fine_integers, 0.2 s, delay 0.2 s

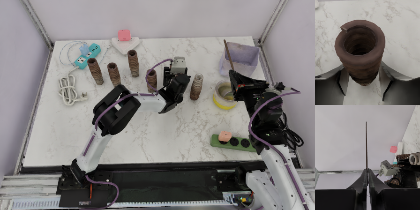R 304 -237 302, 100 9 -1, -1 0 -100, 3. L 463 -44 89, 98 0 -21, -1 -100 -1, 48. Camera -184 15 936, 49 1 -87, 2 -100 -1
30401,-23709,30191,-12616,11498,-11367,277,46276,-4444,8860,-24441,215,-19651,4757

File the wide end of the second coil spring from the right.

30268,-23699,30419,-12546,11430,-11414,0,43900,-4482,16303,-24213,-600,-20483,368
